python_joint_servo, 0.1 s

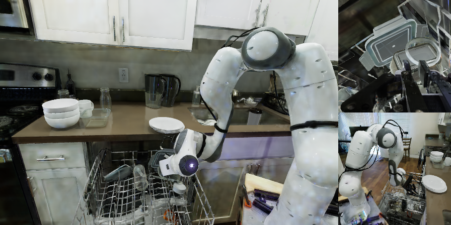R joints -18 26 15 -140 -117 127 11, 506 -148 -131, 46 -69 -56, -88 -24 -41, 15. Camera 224 544 419, 40 -85 -34, -89 -44 6
arm.servo_j([-0.316, 0.451, 0.264, -2.450, -2.049, 2.219, 0.196])
arm.gripper.move(0.015)

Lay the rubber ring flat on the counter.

arm.servo_j([-0.324, 0.508, 0.249, -2.405, -2.079, 2.236, 0.165])
arm.gripper.move(0.016)
